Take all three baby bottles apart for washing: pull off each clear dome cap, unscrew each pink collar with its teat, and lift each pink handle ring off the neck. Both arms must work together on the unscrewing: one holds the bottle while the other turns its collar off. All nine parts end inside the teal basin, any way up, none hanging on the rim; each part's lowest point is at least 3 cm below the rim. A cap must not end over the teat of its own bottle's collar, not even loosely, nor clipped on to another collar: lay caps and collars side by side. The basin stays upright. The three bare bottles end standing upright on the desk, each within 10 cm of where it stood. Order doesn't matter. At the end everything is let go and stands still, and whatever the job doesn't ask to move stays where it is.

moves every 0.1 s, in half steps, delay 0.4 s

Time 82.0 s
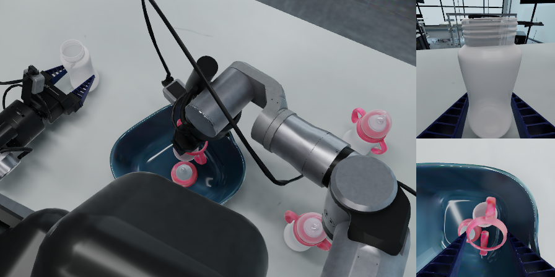C572 R491738329473596511574513566064e549648278 L426744377561513578579497438059e379682280

R493500499 L505502496
R495500498500500500514 L505502496500500500531
R497498499500500500513 L504502494500500500531
R497498499500500500510 L500502496500500500525
L499502498500500500506
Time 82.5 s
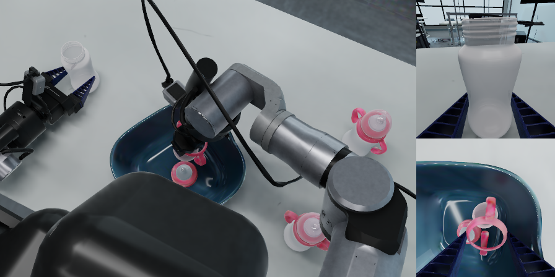C572 R491740329473596511574513566064e548649278 L426746377561513578579497438059e380683280

hold
hold
hold
hold
hold
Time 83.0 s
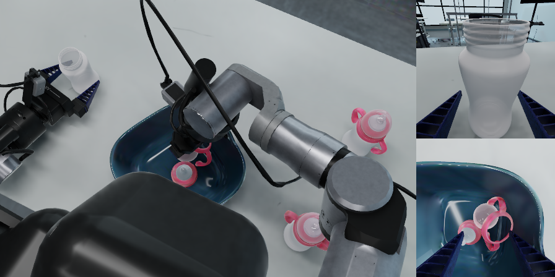C572 R490740329473596511574513566075e548649279 L426746377561513578579497439088e380683280

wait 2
R502488499 L494498492
R502476499502502504500 L487496482
R504470500503504505500 L478498477
R505472497 L476496478
R502482499 L485498487
R503486496506508508500 L485496487496498500500
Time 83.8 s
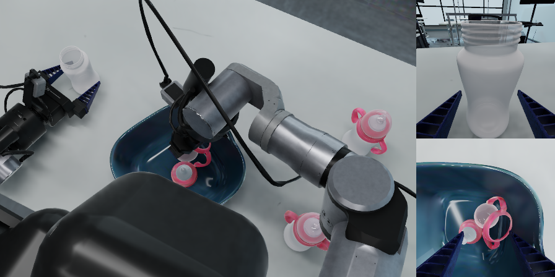C572 R490738329473596511574513566075e549649278 L426746375562513578579496438088e380683279

R505486491511514514500 L482494482489496501500
R504486485512514516500 L478496477487494502500
R500488478514512515500 L487490477482492500500
R504490471514512515500 L493486477479490501500
R504492467511512514500 L498480477478490500500
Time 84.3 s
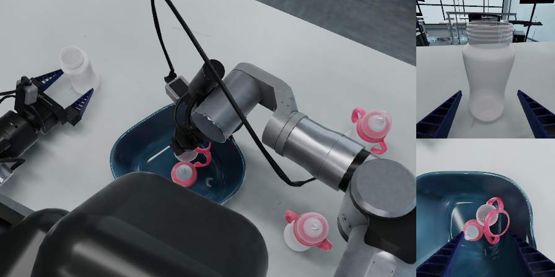C572 R491732329469593517577514562075e555646276 L423745371561515578579495439088e376680275

R504494467510510511500 L502480477479492499500
R505496469509508509500 L506478480482494500500
R507496468507508510500 L507478479483496502500
R507496468507508510500 L506478480483496502500
R503498479505506506500e522522467 L505484487487496502500
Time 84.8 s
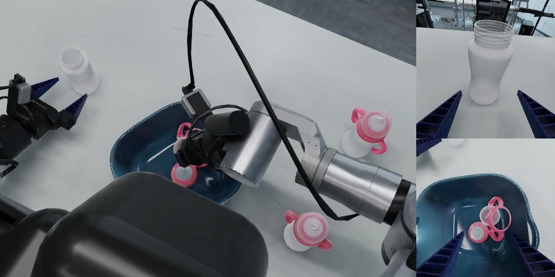C572 R492728324460585534583517554075e569647267 L420743365555529578584485447088e368671267

R503500479505506506500e518524469 L507486488489496501500
R507498477505508506500 L508484485487496500500
R508500472505506506500 L511480481487498500500
R509498473507506505500 L511480481487498500500
R508500472505508506500 L511482481487498500500
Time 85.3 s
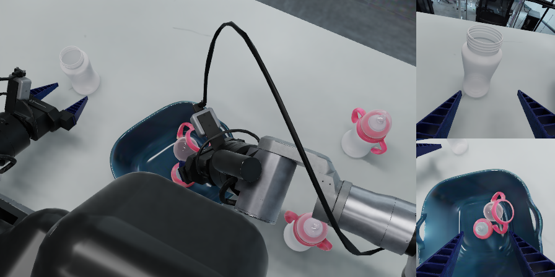C572 R494727318457580543585519549075e577651258 L422738360551541576586479453088e364664262

R506500475505506506500 L508484485489498501500
R508502476504506505500 L509484487489498501491
R508502476504506505500 L513484485489498501491
R509502473504506505500 L514482482489500501495
R511502472504506505500 L514482482487500500500
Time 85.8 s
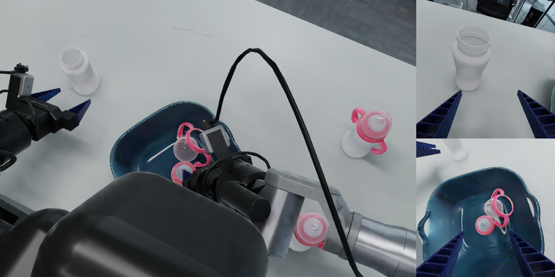C572 R496726313456574551587520545075e582655249 L425734356550550571587474458088e362660258

R510502471504506505500 L514484482487500500500
R508502476504506503500 L513486485491500500500
R508504476504506503528 L513486485489500501500
R510504475504506505528 L515486484489500501500
R511504472504506505516 L517484485489500501500
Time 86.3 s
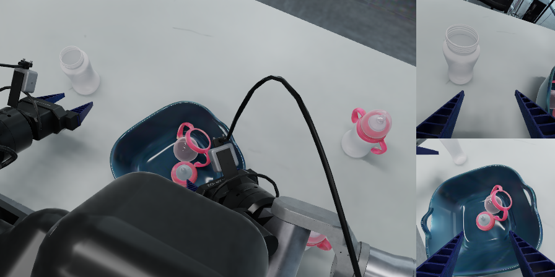C572 R498726307456569557588521542075e585659239 L429730351549557566587470462080e361657258

R511504472504506503500 L516486483487500500500
R511504472504506503500 L519482484489500501500
R509504478504504503500 L514488487492500502500
R510504475504504503500 L516486488493502499500
R514504473504506503500 L518486487491502500500
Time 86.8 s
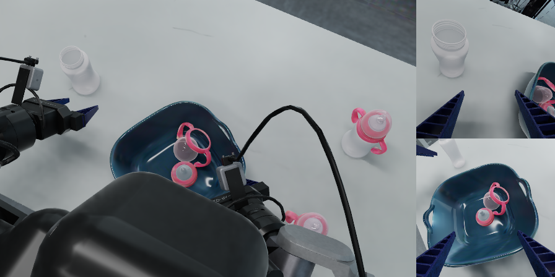C572 R500726301458565563590522538102e587663229 L433726347549564560587466465080e360655259

R513506472504506503500 L517486485489502501500
R513506472504506503500e495510438 L519486484489502501500
R514508469504508505500e494508436 L520486486489502501500
R515508471505508502500 L522486485488502499500
R514510469503506501500 L522486485491502500500
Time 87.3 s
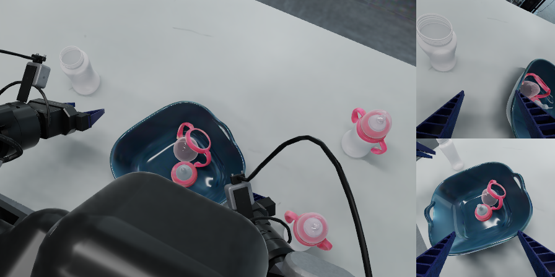C572 R503726296459561568591522535102e587664218 L437723343549569553587463468080e359652262

R512508470504504503500 L522486485491502500500
R516508473504506503500 L522486485491502500500
R517510472504506503500 L521488488491502500500
R517510472503506501500 L523488487489504501500
R519512471503506501500 L522488485489504501500
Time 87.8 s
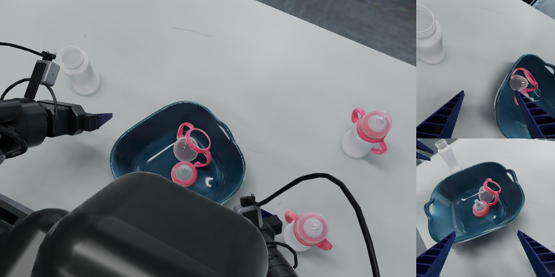C572 R507727289462556574593522531102e586665204 L442720339550574546587460470080e359649268

R516510473504506500500e482492444 L522488485491504500500
R519514471502506499500 L523490487491504500500
R517510472503506501500 L522490485490504498500
R520512473504506500500 L524492484488504499500
R517514472503506501500 L522492485489502501500
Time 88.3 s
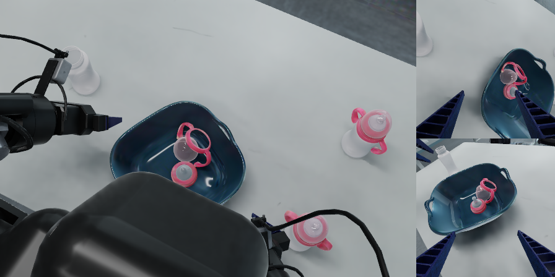C572 R511727284465551578594522528102e584663192 L448717335551577537586457472080e359647275

R520514473503506501500 L523492487491504500500
R518512473504506500500 L524494484491504500500
R518514473504506498500 L522494485489504501500
R518514473502508499500 L524494484489504501500
R521512474503508501500 L522494490491504500500
